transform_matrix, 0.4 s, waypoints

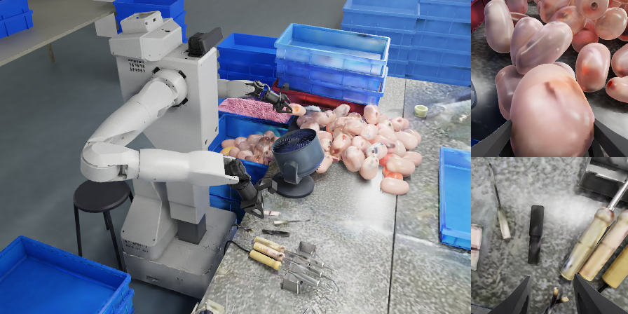R 496 -389 128, 48 13 -87, 25 -97 0, 38. L 410 409 139, 85 21 -49, 24 -97 0, 58. Camera 805 -1510 1166, -28 78 -56, 94 34 0
right matrix: 0.843 0.247 0.477 0.496 0.212 -0.969 0.126 -0.389 0.494 -0.005 -0.870 0.128; gripper: 0.038
left matrix: 0.474 0.239 0.848 0.410 0.113 -0.971 0.210 0.409 0.873 -0.004 -0.487 0.139; gripper: 0.058

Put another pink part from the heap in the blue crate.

right matrix: 0.845 0.247 0.473 0.494 0.213 -0.969 0.126 -0.387 0.490 -0.006 -0.872 0.127; gripper: 0.039
left matrix: 0.545 0.134 0.827 0.324 0.070 -0.991 0.115 0.422 0.835 -0.005 -0.550 0.109; gripper: 0.025
